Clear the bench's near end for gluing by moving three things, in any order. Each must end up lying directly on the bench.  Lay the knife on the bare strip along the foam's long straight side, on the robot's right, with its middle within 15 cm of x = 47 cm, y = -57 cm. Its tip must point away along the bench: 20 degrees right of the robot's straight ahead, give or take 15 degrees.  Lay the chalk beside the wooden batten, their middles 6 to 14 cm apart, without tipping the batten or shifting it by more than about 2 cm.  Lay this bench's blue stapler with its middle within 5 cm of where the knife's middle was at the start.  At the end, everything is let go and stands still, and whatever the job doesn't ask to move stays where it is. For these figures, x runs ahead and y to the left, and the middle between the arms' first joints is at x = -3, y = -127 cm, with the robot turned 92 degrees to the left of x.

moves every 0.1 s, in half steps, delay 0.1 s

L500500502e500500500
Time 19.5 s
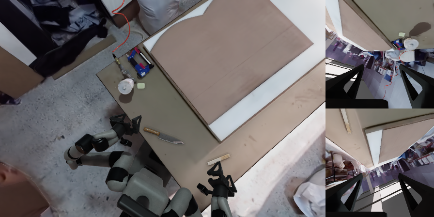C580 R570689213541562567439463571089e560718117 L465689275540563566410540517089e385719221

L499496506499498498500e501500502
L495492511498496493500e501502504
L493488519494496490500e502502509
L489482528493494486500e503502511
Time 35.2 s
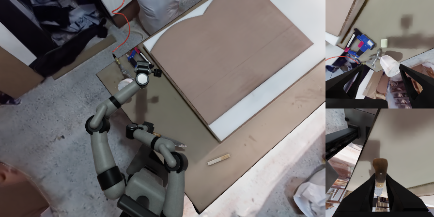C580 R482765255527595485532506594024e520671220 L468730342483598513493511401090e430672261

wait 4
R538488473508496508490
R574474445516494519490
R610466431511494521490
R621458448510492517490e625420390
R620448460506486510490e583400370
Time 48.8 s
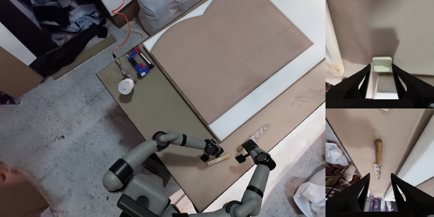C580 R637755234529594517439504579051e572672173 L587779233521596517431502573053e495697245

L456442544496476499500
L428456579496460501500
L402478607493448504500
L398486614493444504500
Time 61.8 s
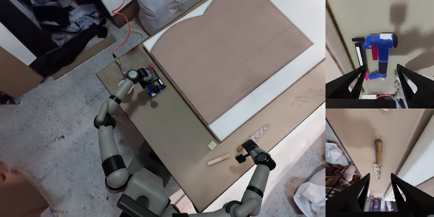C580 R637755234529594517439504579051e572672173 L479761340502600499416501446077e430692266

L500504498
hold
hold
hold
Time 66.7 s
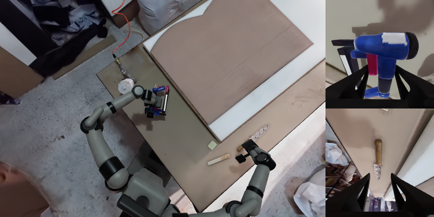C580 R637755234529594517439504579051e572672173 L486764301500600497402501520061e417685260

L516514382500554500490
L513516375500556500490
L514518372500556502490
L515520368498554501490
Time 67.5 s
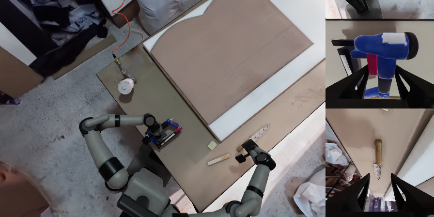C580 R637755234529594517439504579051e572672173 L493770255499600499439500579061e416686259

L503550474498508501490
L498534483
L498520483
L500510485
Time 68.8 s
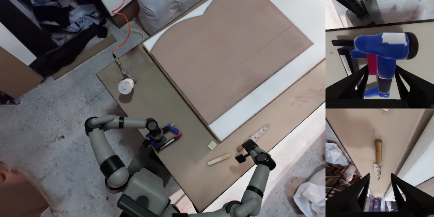C580 R637755234529594517439504579051e572672173 L493777250498600498444501583061e418691260

L500500500500500500518
L500500500500500500517
L496504501
L495504503
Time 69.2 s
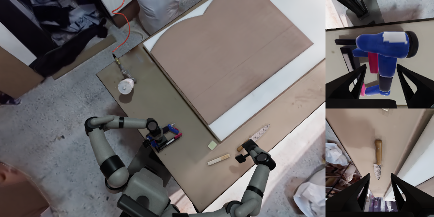C580 R637755234529594517439504579051e572672173 L494777250499600498444501583077e418691260

L496504501
L498504501
L498484501
L498462500
L498440500502502500500
L496432501
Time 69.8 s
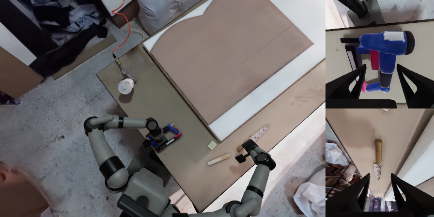C580 R637755234529594517439504579051e572672173 L494773250499600497444502583077e418688260

L497436503
L497444503
L497466503
L498486501
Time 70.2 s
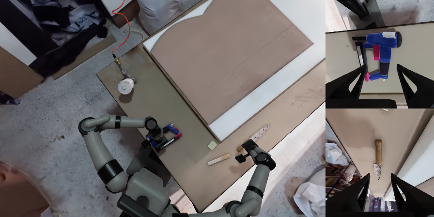C580 R637755234529594517439504579051e572672173 L494761250499600498445501583077e417681258

L496498499
L496498499
hold
hold
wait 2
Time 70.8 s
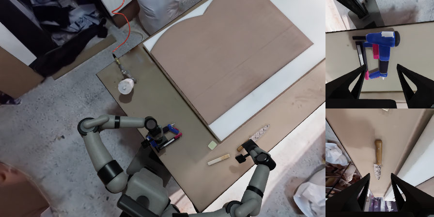C580 R637755234529594517439504579051e572672173 L494760250499600499445500583077e417680258

hold
hold
hold
hold
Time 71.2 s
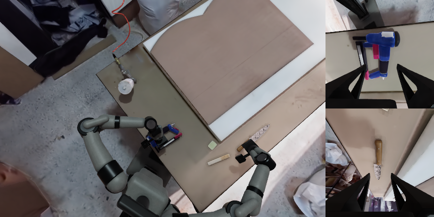C580 R637755234529594517439504579051e572672173 L493760250499600499445500583077e417680258

hold
hold
hold
hold
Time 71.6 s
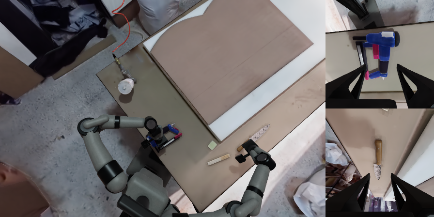C580 R637755234529594517439504579051e572672173 L493760250499600499445500583077e417680258

hold
hold
hold
hold
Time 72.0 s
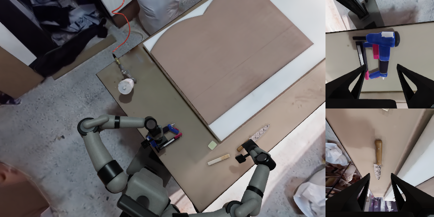C580 R637755234529594517439504579051e572672173 L493760250499600499445500583077e417680258

done
